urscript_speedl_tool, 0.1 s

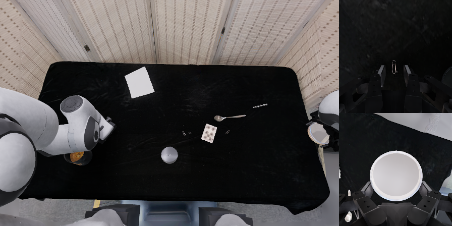R 541 656 205, 0 100 0, 28 0 -96, 81. L -311 834 262, 0 100 0, -56 0 -83, 33. Camera 861, -1 91 41, 100 1 0

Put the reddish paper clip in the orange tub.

speedl(in_tool([0.000, 0.000, 0.000, 0.00, 0.00, 0.00]), a=5) # right
rq_move(129) # right
speedl(in_tool([0.000, 0.000, 0.014, 0.00, 0.00, 0.00]), a=5) # left
rq_move(155) # left
